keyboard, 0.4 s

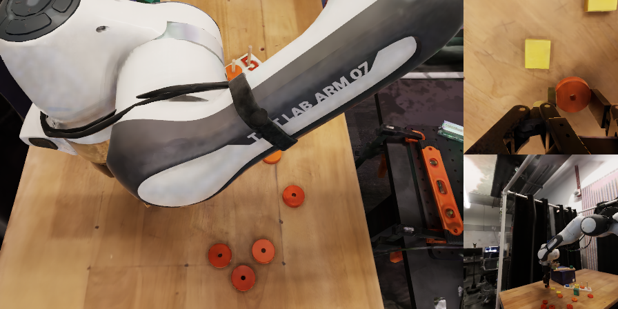R -142 508 202, 0 100 0, 63 0 -78, 35. Camera 552, 0 89 45, 100 0 0

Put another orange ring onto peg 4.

> d38 r38 w65 x35
